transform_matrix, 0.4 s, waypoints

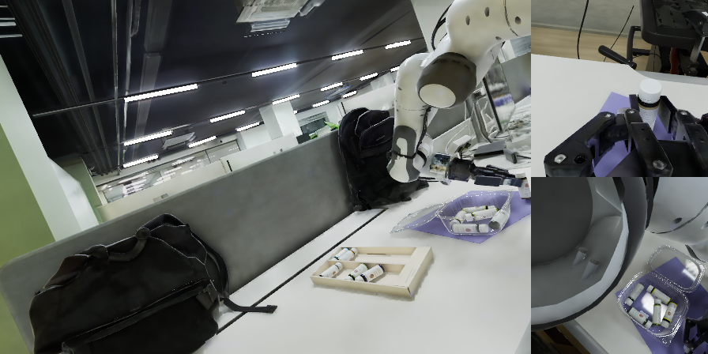R 370 -377 63, -90 -4 -42, -7 100 5, 23. Camera 75 582 391, 86 -51 -6, -49 -79 -38
matrix: -0.421 -0.072 -0.904 0.370 -0.073 0.996 -0.045 -0.377 0.904 0.047 -0.424 0.063; gripper: 0.023

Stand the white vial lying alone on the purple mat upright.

matrix: -0.385 -0.070 -0.920 0.367 -0.029 0.998 -0.063 -0.381 0.922 0.002 -0.387 0.059; gripper: 0.000
